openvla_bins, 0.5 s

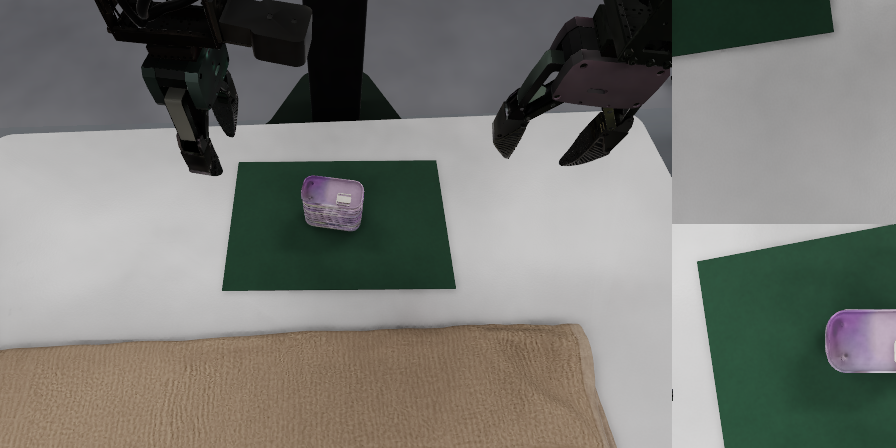R -148 -94 525, 0 47 88, -15 87 -46, 59. L 235 -75 474, 0 47 88, 99 13 -7, 62. Camera 559, -1 -47 -88

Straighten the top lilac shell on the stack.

done
